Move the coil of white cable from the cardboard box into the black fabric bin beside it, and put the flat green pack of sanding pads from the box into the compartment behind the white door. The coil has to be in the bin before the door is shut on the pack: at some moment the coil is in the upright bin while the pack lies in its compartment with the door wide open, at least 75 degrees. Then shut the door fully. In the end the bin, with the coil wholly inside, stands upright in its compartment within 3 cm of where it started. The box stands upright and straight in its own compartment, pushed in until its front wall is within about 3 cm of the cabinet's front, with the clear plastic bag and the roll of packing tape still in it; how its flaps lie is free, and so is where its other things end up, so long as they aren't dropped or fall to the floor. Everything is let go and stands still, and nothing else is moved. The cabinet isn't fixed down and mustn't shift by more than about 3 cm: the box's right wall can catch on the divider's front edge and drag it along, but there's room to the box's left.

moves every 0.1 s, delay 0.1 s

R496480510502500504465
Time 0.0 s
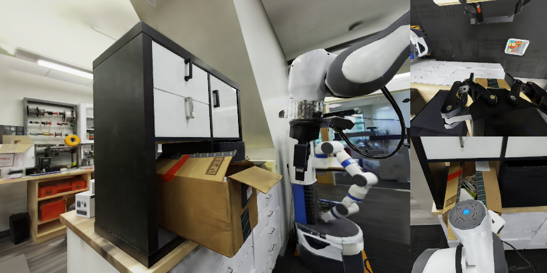C497 R572531371498598518439513422088e664427291

R493460521503500508465
R490441530505500512466
R489428535506500515481
R490423534506499516500
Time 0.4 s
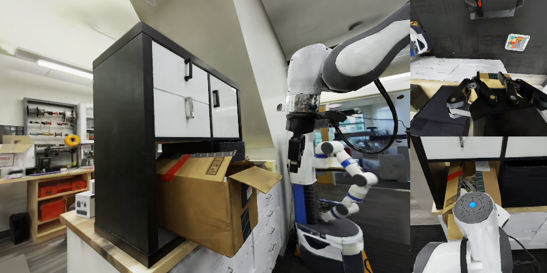C497 R570525376494598520438512422057e665427291

R491423532506499516500
R490425532506499516500
R489427532505499515500
R485429534505500515500
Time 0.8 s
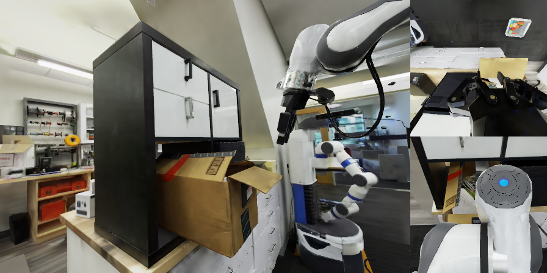C497 R567502388478593527437507423053e669429290

R482430536506500515500
R478433539506500514500
R474436542507499513500
R469440546506499512500
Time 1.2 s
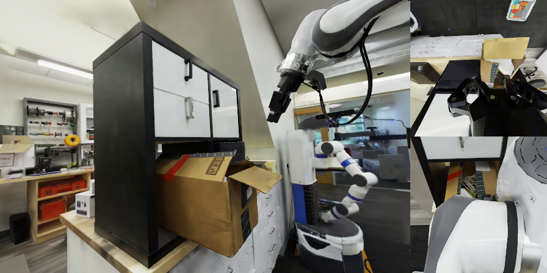C497 R564482398465587534435503424053e670429291

R464443549506500512500
R460446553506500511500
R457448555507500511500
R455450557508501510500
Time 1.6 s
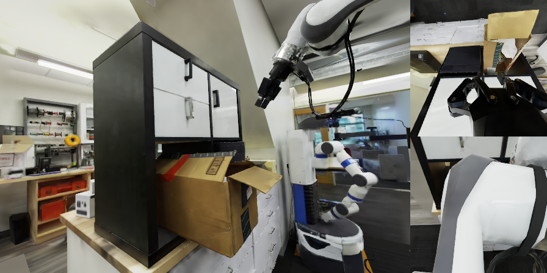C497 R557465411455580541434501425053e665427296

R454450558508501510500
R454451558508501510500
R454450558508501510500
R455450559508501509500
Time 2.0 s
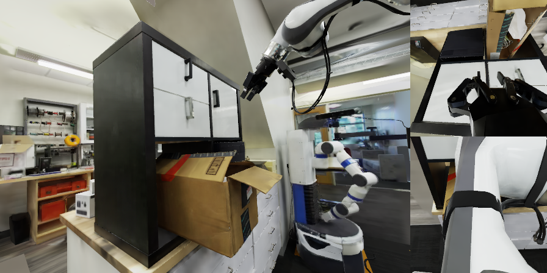C497 R547452426448571548432500426053e656425305

R455449559509501509500
R464462544507501507500
R474475529504500504500
R484486515502500502500
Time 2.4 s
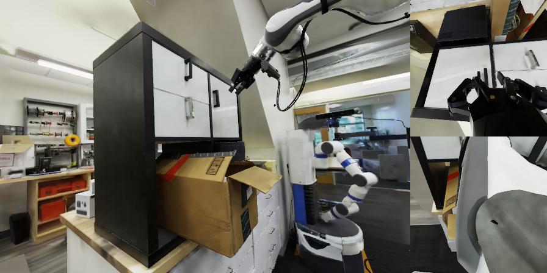C497 R537441440444564553431500428053e645426314

R490489507
R494490503
R495490502
R496493502
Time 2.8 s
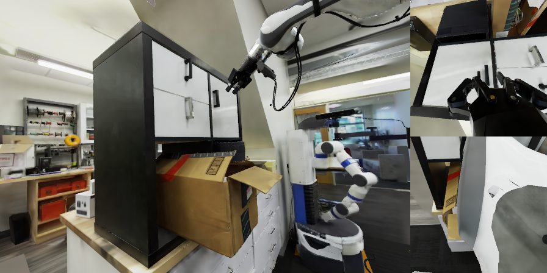C497 R535439442444563554431500428053e642426316

R496497502
R497501502
R498502502
R500502501
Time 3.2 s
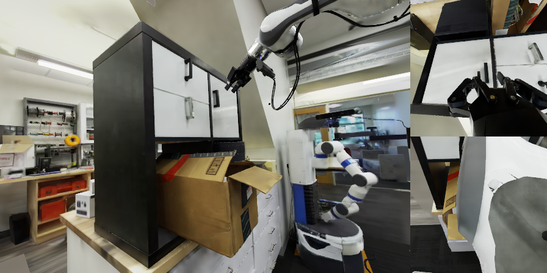C497 R534437442443562554431500428053e642426317

hold
hold
R501499499
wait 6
R490505508501501501500
R480509515502502502500
R477511519502502502500
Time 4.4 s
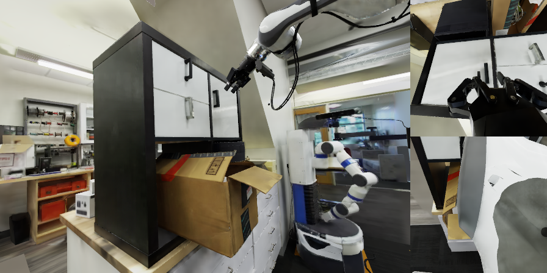C497 R533438443443562554431500428053e641427318

R472511523503503503500
R472508523502503503500
R474505521502503503500
R480502517502503503500
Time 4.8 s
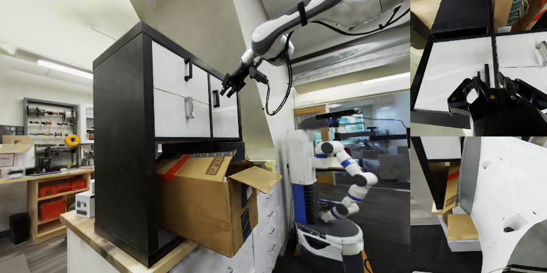C497 R528442448443561555430501428053e636428321

R483499515501503503500
R486499513501502503500
R487498512501502503500
R488499512501502502500
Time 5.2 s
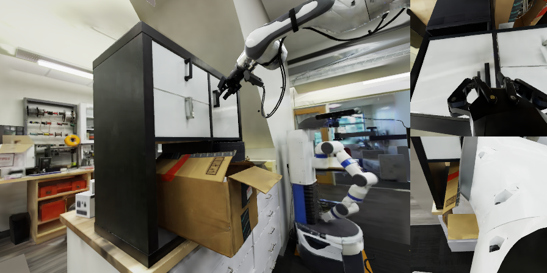C497 R524443450444560556430501429053e632430324

R490499511501502502500
R490500511501502502500
R489500511500502502500
R491499510500502502500
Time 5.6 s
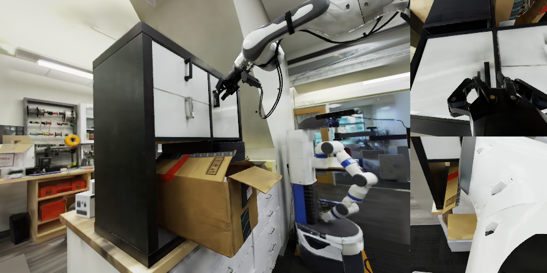C497 R521443452443560556430501429053e630431326

R493499509500502502500
R496499508
R498499506500502502460
R499499506500502502460
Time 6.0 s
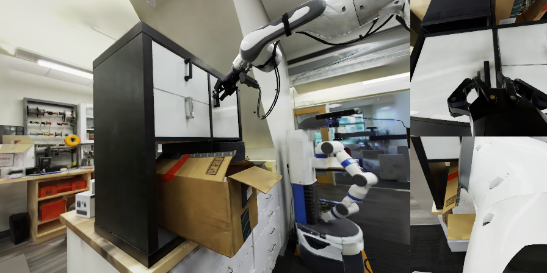C497 R520443453443560557430501429053e628432327

R499499506500502502460
R499499506500502502464
R498499504500502501479
R496499503500501501483
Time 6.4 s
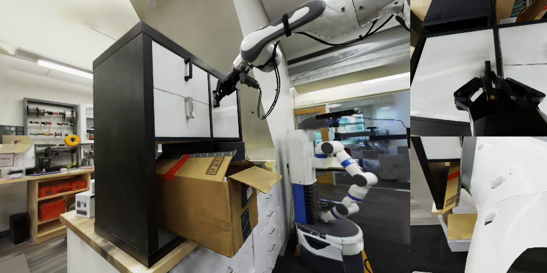C497 R520443454443560557429501429018e628432327

R496499503500501501483
R496499503500501501483
R496499503
R496499503
R496499503
R496499503
R496499503
R496499503
R496499503
R496499503
R496499503
R496499503
R496499503
R496499503
R496499503
R496499503
R496499503
R496499503
R496499503
R507499497501498502490
R517499492501495502490
R530499486502492503490
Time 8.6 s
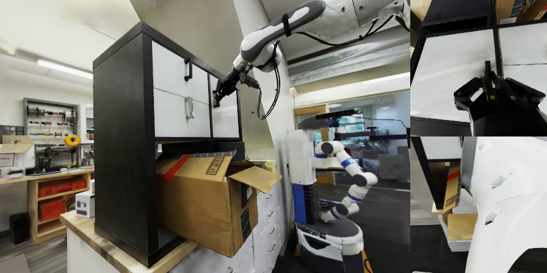C497 R520443454443560556430500429018e629431327

R544499479502489503490
R549499477502490502490
R559499476502490502490
R565499476502490502490
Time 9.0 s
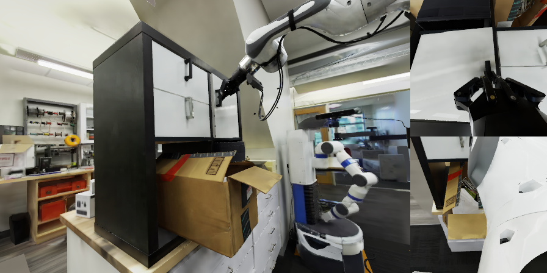C497 R524443451435557550438499421018e633430325

R564499478502491502490
R568499481502491502490
R571499484502491502490
R567499487501492502490
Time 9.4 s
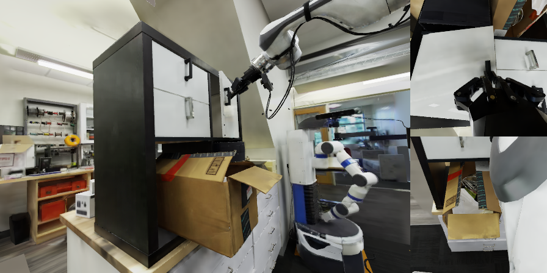C497 R536443447429555543449500414018e641427319

R570499490501493503490
R571499494501492503490
R566499496502494504490
R568499500502493504490
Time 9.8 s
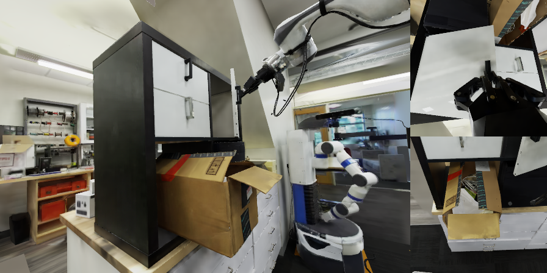C497 R547443444424555535458500409019e647426316

R565499503502494504490
R562499505502495504490
R549499506501498504490
R542499508501499504490
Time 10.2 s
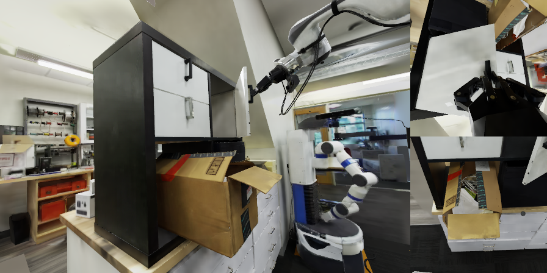C497 R561443442419553526469500405019e652426314

R536499509501500503490
R534499509501500503490
R532499510501500503490
R529499510
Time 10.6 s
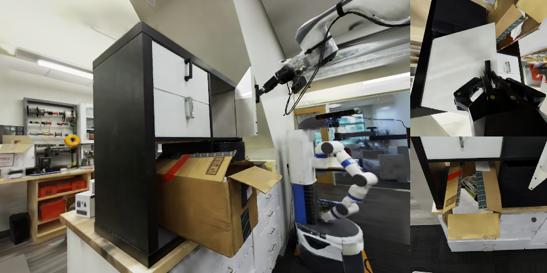C497 R568443443417551522474500403019e654426314

R526499510500500503490
R523499509
R521499509500500502490
R520499509
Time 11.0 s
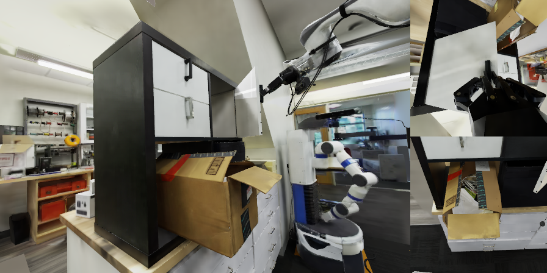C497 R574443444416550521476500403020e655426314

R517499508
R514499508
R512499507
R511499507
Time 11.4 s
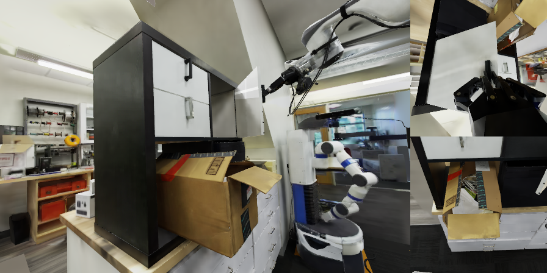C497 R576443444416550519478500403020e655426315

R510499507
R510499507
R509499507
R507499506
R504499506
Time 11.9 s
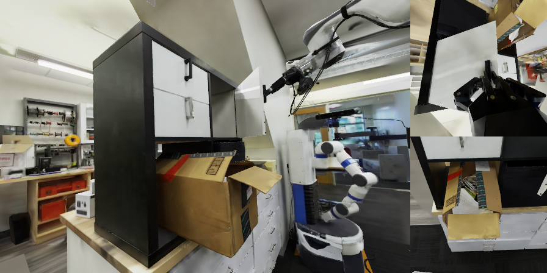C497 R578443445415550519478500403020e655426315

R501499505
R501499505
R500499505
R500499505
R500499505
R500499505
R500499505
R500499505
R500499505
R500499505
R505497503500503500540
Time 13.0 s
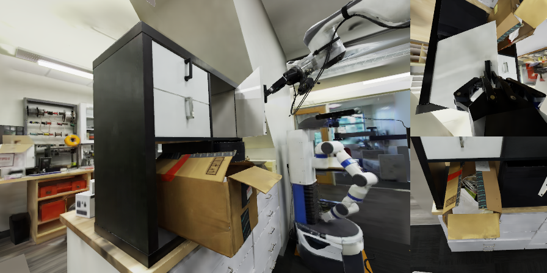C497 R579443445415550519477500403020e655426315

R510495501500504500540
R512493497500511500540
R510493489500515499540
R503495477500518498540
